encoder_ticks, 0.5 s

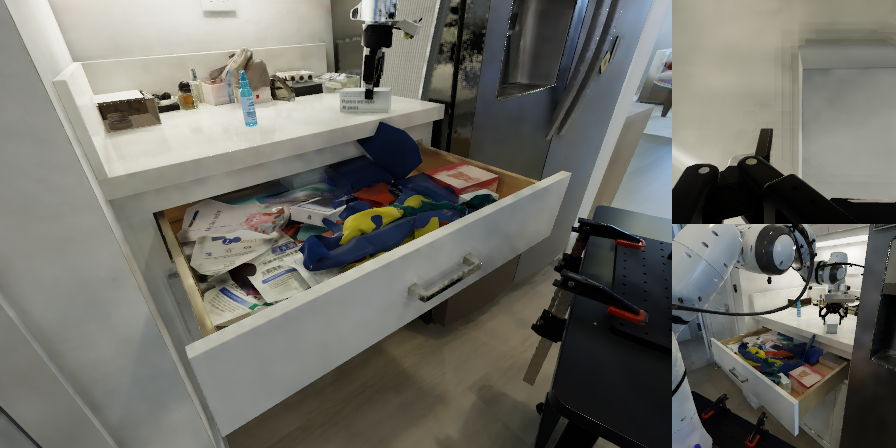R joints -23 44 11 -69 -5 116 -35, 745 -198 39, 8 3 -100, -35 94 0, 78. Camera 249 602 194, 54 -67 -51, -79 -61 -5
1787,2544,2172,1265,1987,3373,1651,78

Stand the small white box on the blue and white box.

1754,2352,2188,1045,2015,3408,1637,87
